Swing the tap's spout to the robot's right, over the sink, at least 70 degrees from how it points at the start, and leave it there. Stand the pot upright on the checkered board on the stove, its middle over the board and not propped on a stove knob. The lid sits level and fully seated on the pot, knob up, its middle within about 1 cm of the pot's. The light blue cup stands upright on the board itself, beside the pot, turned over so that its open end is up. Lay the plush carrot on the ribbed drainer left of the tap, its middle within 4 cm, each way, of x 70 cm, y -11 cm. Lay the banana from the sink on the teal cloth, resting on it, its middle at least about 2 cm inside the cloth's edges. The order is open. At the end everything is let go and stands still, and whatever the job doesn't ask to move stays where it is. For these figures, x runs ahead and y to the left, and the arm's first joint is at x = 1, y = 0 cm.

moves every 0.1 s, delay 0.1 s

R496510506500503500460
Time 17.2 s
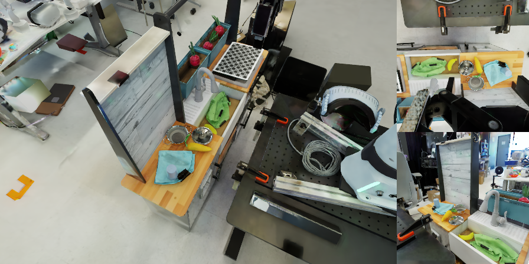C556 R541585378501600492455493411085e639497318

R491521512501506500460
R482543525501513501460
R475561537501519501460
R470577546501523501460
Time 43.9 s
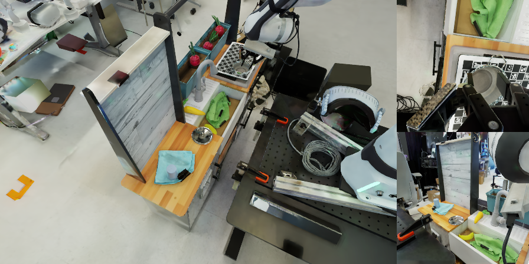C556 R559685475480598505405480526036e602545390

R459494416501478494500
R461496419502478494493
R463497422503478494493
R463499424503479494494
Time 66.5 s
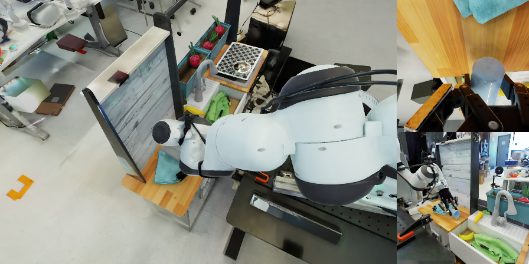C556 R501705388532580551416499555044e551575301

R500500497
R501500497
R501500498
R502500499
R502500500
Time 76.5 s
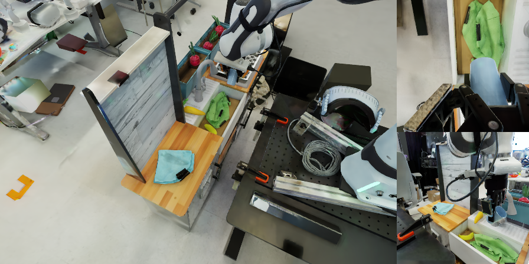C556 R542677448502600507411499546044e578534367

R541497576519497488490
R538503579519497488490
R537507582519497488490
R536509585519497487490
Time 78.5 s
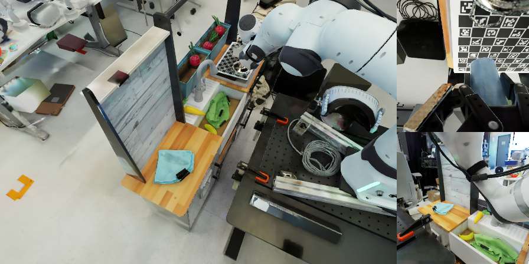C556 R575688519529576559408504540044e577584384

R498501496
R499500497
R501499498
R501498499
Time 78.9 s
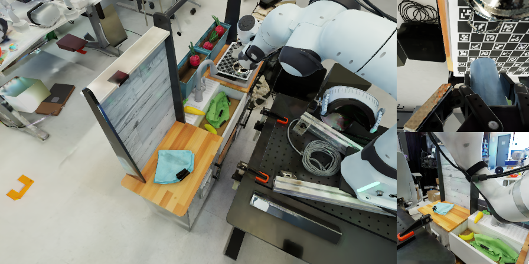C556 R574689518529576558408504540044e577584384

R501498499
R501498499
R501498499
R501498499
R501498499
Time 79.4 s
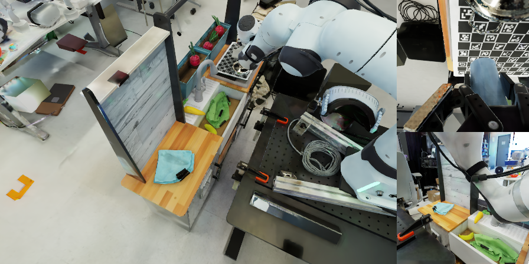C556 R574689518529576558408505539044e577584384

R501498499
R501498499
R501498499
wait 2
R501500498
hold
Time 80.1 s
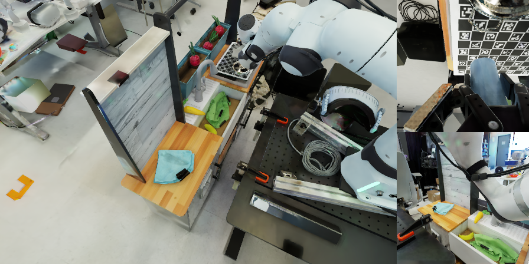C556 R575688518529576558408505540044e577583384

hold
hold
hold
hold
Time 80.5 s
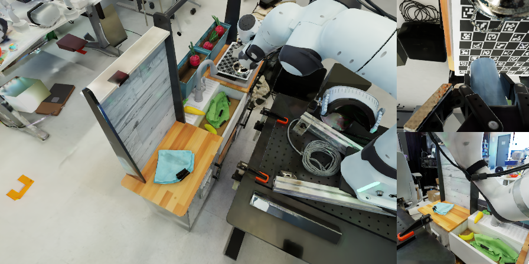C556 R575688518529577557408505540044e577583384

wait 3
R500507501
R500514501
R500519501
R500524502
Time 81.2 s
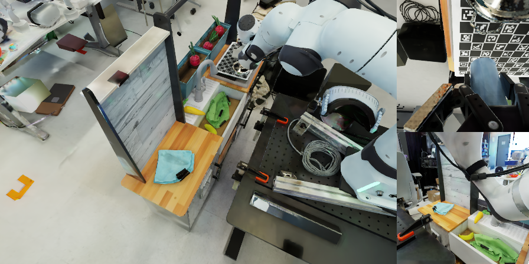C556 R575689517529577557408505540044e577583383

R499523503
R498520505
R496515507
R496511509502501502490
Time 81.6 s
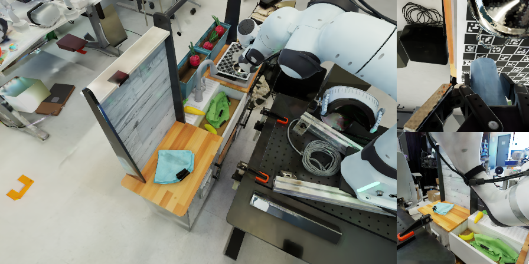C556 R575693516530577556408507539044e577585383

R496508510502501502490
R497507510502501502490
R498508509502501502540
R498508508502501502540
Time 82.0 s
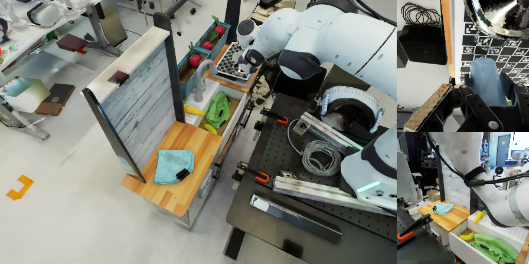C556 R575694516529577556408506539044e578586384

R497507507502500502540
R494504507502500501533
R491499506502499501523
R491496504501499501514
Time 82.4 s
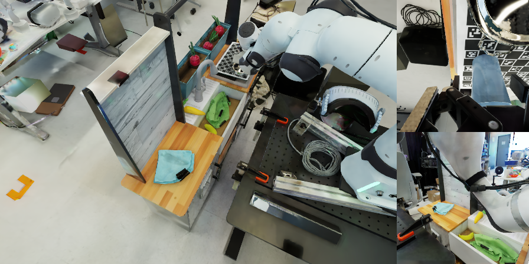C556 R576697517529577557409505540080e579589384

R495495503501499500505
R499496501
R503497500
R503499499
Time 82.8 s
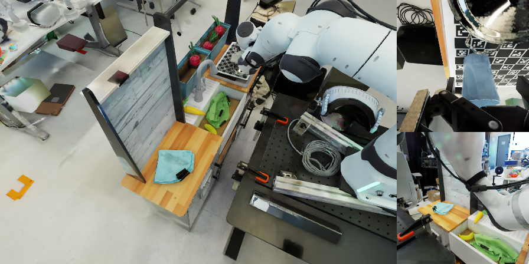C556 R574696518528577558408504540085e579590385

R503500498
R502500498
R502500498
R502500498
R498490490
R493479483
R483462464498499500462
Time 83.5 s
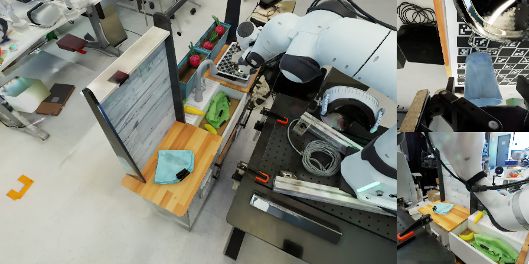C556 R575695518529576558408504540085e578588384

R474447448496498501462
R468449427490494503465
R466458411484491504475
R467472399478487505485
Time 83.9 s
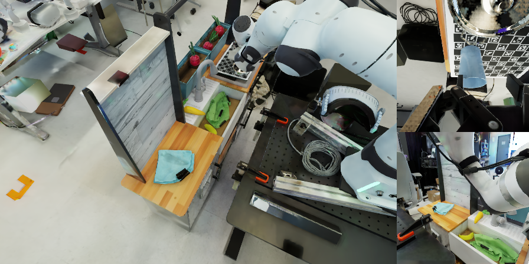C556 R566683507527578556407506537052e571573377

R467481394475485506495e512399478
R465485394475483506500
R463485396475482506500
R461490398474481506500
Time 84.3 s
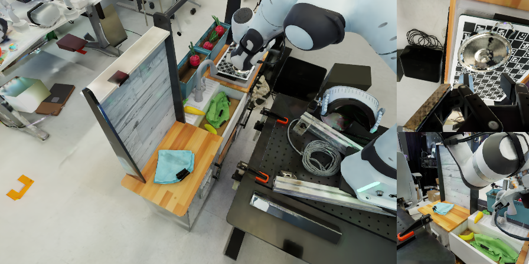C556 R557681484519589542404509526046e570554371

R460494401474481506500
R458501406474481506500
R457506410475481506500
R456515416476482506500
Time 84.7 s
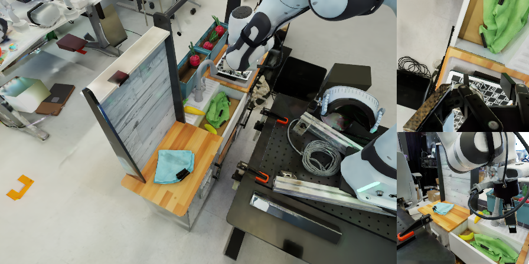C556 R543683455509598518401508506046e576540370

R455521420477482506500
R454527423477483506500
R452531426477483506500
R454544434480484505500
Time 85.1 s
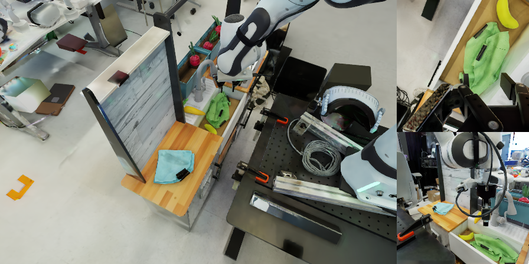C556 R533689434504600499400503492046e578540372

R456557441482486505500
R466568454487489504500
R474575464491492504500
R482564478494495503500
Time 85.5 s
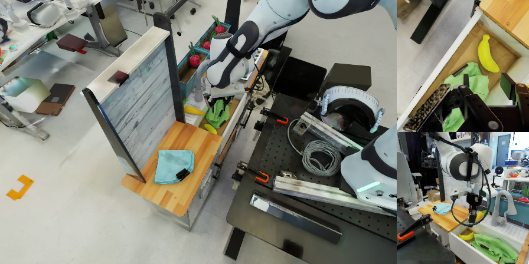C556 R524704416502598482402499480046e576549376

R485551489497497504500
R484530498499498504500
R484514502500498505500
R484503502501498505500
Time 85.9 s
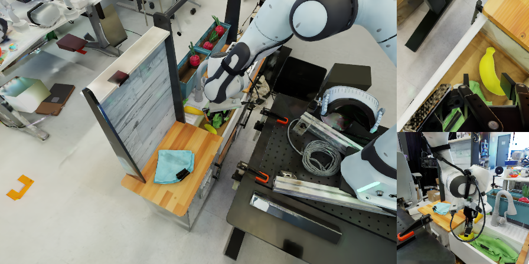C556 R523719411504597478402499478046e573562378

R485499501501498504500
R487498499501498504500
R488499498500498504500
R490500497500499503500
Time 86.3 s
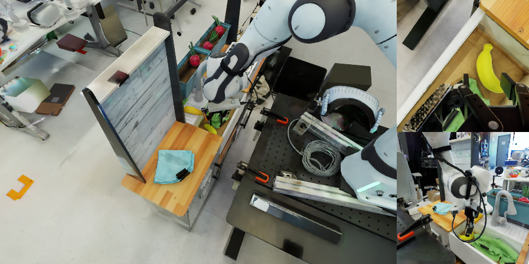C556 R521719412502598478403497477046e573563378

R494500499
R498501500
hold
hold
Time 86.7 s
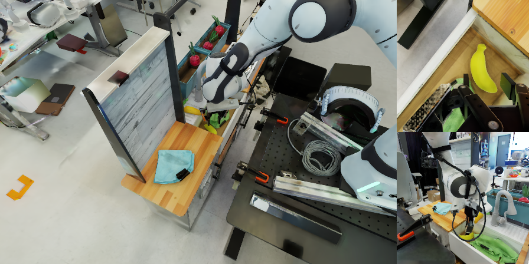C556 R519719412500598478403495477046e574563379

hold
hold
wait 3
R500513498502500500500
R500526496505501500500
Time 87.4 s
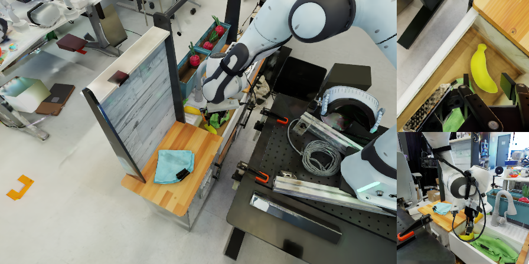C556 R519719412500598478403495477046e573564379

R500535495506501500500
R500540494507501499500
R499535496506502498500
R499528499506502498500
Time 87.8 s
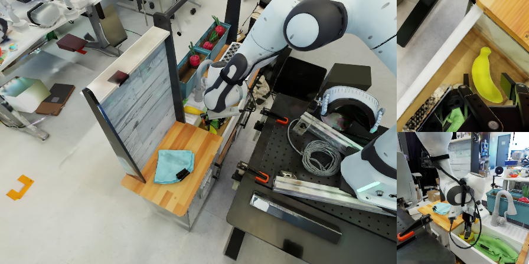C556 R520728409498598482403494477046e572569378

R498518502505502498500
R498512504504502498500
R499506505503502498500
R500502505503502498500
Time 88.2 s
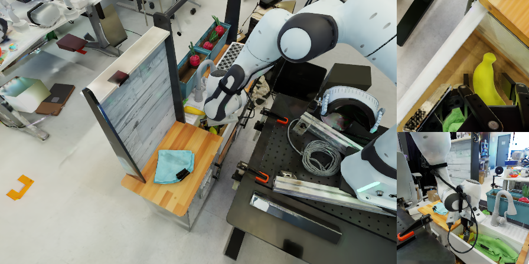C556 R519734408498599485403495477046e570575377

R500501505503502498500
R501500504503501498500
R501500503503501498460
R501500502502501498460
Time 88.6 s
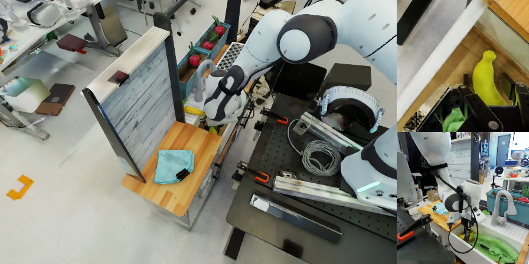C556 R519735409498599485403495478045e570576377

R501500501502501498460
R500500500501501499467
R501500499500500499473
R501500499500500499474
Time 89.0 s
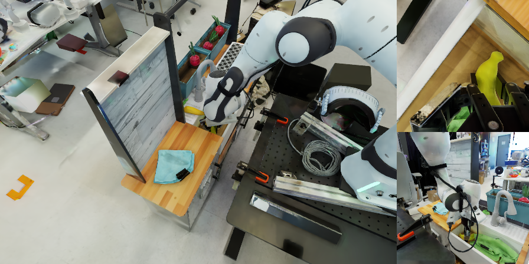C556 R519735410500599487402497479027e569576376

R501500499500500500474
R501500500500500500474
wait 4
R506488498500503500490
R510475497500505500490
R516448496500508500490
